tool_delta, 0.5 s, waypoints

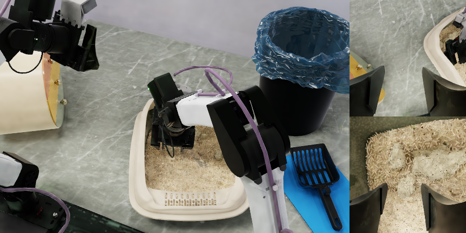R -24 878 725, -8 86 51, 99 11 -3, 57. L -217 627 783, 49 59 64, 80 -1 -60, 60. Camera 903, -1 73 69, 100 2 0

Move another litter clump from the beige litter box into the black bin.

R499500500500500499461 L500500500500500500499
